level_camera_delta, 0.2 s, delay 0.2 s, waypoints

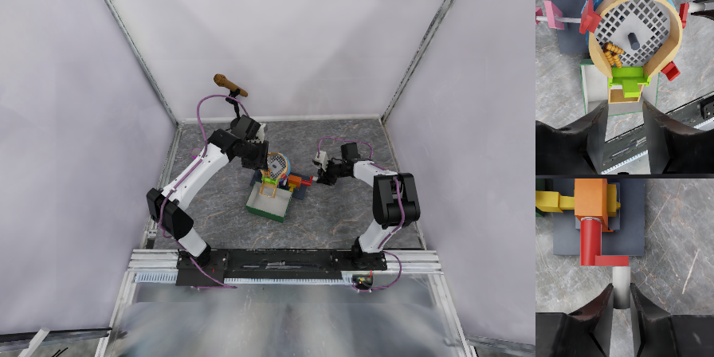R 182 907 511, -72 64 25, 32 -1 95, 17. L -58 730 469, 37 85 36, 91 -26 -32, 35. Camera 971, -4 87 50, 100 5 0

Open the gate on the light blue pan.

R495480497501498503483 L500500500500501499501
